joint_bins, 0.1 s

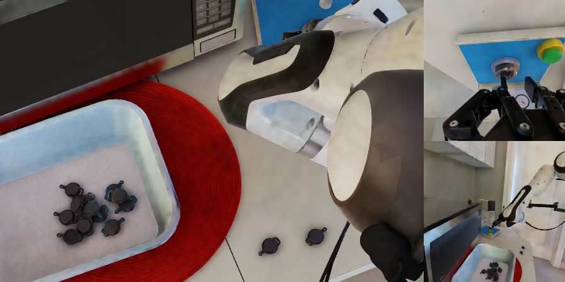R joints -30 60 14 -99 15 201 -27, 721 -268 89, 62 -20 -76, 31 95 1, 33. Camera 162 90 954, 45 -14 -88, -31 -95 0

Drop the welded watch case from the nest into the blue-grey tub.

128 129 128 128 128 130 128 96
